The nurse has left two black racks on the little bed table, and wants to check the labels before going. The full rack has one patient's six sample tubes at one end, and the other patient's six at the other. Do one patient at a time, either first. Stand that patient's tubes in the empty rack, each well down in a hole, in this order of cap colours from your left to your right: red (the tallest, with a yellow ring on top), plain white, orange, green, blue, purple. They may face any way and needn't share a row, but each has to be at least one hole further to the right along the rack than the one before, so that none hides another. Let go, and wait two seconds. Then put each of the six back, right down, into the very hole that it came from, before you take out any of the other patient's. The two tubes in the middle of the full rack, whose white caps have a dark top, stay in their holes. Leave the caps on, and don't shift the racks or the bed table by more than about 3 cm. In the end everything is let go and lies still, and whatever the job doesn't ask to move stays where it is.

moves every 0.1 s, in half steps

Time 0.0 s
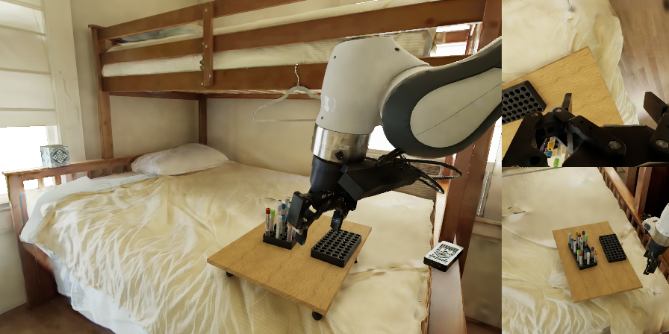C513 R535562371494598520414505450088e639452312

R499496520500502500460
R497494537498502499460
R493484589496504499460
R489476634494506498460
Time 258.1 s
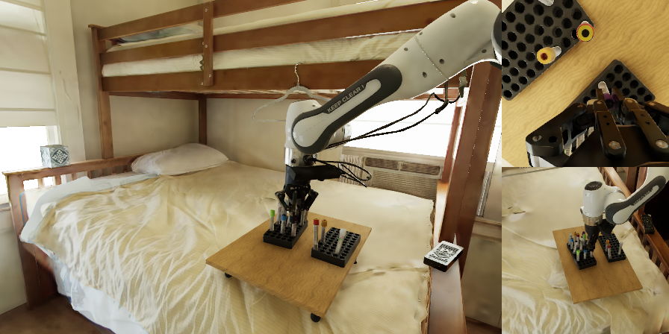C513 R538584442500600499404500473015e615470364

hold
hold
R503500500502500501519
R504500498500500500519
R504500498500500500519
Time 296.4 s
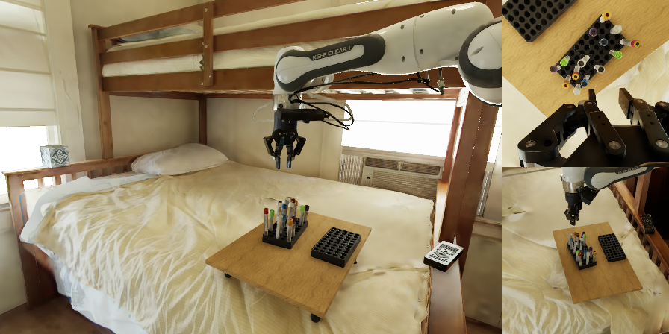C513 R529547462500600500404500472034e609480373

done
